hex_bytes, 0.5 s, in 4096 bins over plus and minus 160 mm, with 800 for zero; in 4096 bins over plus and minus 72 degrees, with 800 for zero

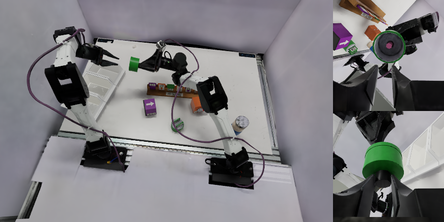R -109 685 624, -97 -21 10, -14 87 47, 25. L -229 651 613, 78 57 26, 30 -70 65, 24. Camera 891, 2 88 47, 100 -2 0

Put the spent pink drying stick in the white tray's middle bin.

8008088038027FE7FCFFF7E28128CD80080B840B5F
